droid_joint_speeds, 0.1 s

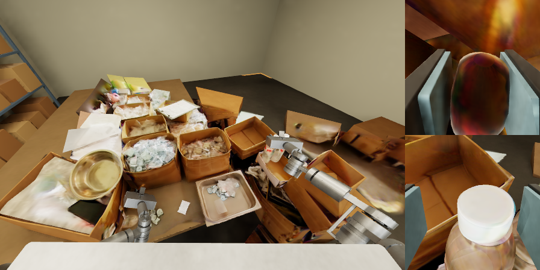R joints 138 -74 36 53 -14 -37 -109, 704 -439 316, 90 -13 -43, -14 -99 0, 55. L joints -91 -94 133 -50 72 66 -76, 477 397 77, 70 51 -50, 14 -78 -60, 25. Torso joints 119. Base. Camera 72 -1 880, 76 1 -65, 1 -100 -1

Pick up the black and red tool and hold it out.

[-0.11, 0.09, 0.01, 0.50, 0.06, -0.31, -0.05, 0.34, 0.06, 0.05, -0.02, -0.41, -0.12, 0.13, 0.40, 1.00, 0.000, 0.003, -0.002, 0.00]
